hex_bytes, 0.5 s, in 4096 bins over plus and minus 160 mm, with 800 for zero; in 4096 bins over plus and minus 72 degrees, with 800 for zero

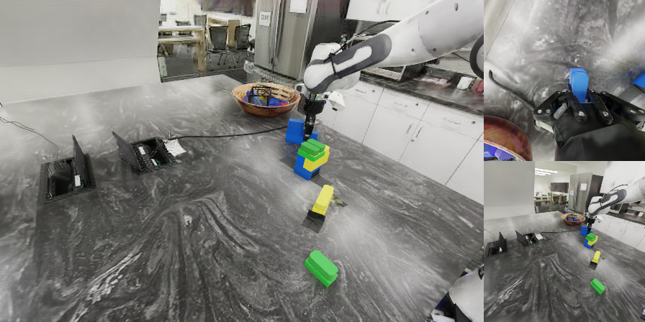R 285 455 832, 1 100 0, -26 0 -97, 32. Camera 488, 2 58 82, 100 -4 0

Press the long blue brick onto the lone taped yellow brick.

8158415558027FB792FFF
